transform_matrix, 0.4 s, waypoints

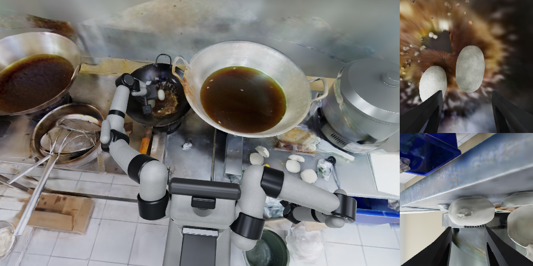R 234 -497 49, 62 -55 -55, 69 72 7, 34. L 585 322 219, 38 -1 -93, -21 97 -10, 52. Camera -177 2 1185, 51 3 -86, 9 -100 1
right matrix: -0.357 0.694 0.625 0.234 0.428 0.716 -0.551 -0.497 -0.830 0.070 -0.553 0.049; gripper: 0.034
left matrix: -0.900 -0.215 0.380 0.585 -0.235 0.972 -0.007 0.322 -0.368 -0.096 -0.925 0.219; gripper: 0.052

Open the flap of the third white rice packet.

right matrix: -0.358 0.696 0.623 0.233 0.427 0.715 -0.554 -0.498 -0.830 0.068 -0.553 0.049
left matrix: -0.907 -0.208 0.367 0.571 -0.220 0.975 0.009 0.325 -0.360 -0.073 -0.930 0.262
